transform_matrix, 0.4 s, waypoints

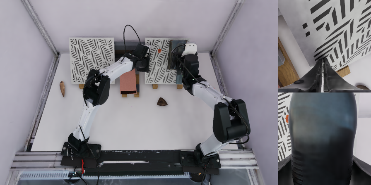R 486 -185 227, 98 10 -19, 10 -99 -2, 66. L 504 -13 89, 55 -40 -74, -27 -92 29, 0. Camera -173 -6 928, 51 4 -86, 8 -100 0
right matrix: 0.189 0.099 0.977 0.486 0.001 -0.995 0.101 -0.185 0.982 -0.018 -0.188 0.227; gripper: 0.066
left matrix: 0.792 -0.270 0.548 0.504 -0.037 -0.917 -0.397 -0.013 0.610 0.294 -0.736 0.089; gripper: 0.000

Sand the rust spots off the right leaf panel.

right matrix: 0.120 0.079 0.990 0.489 -0.047 -0.995 0.086 -0.121 0.992 -0.057 -0.116 0.231; gripper: 0.025
left matrix: 0.821 -0.242 0.517 0.498 -0.056 -0.935 -0.349 -0.004 0.568 0.258 -0.782 0.061
